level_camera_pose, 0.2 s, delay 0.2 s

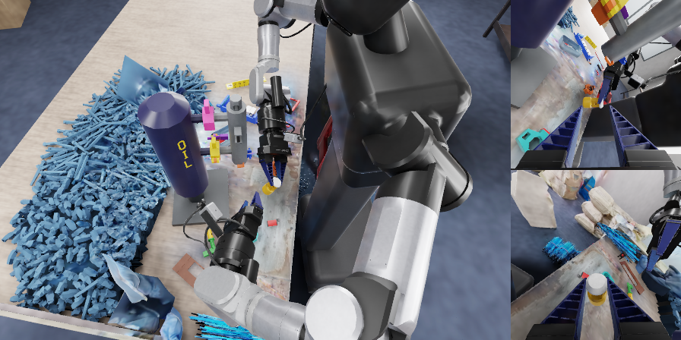R 67 760 433, 13 37 -92, -75 -57 -33, 34. L -11 701 348, 15 31 94, 60 -79 16, 47. Camera 887, 0 85 53, 100 0 0
R517690358513537408425443467034 L497675337515531594560421516047

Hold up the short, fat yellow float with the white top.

R517690358513537408425443467000 L500681339518530594581441503048
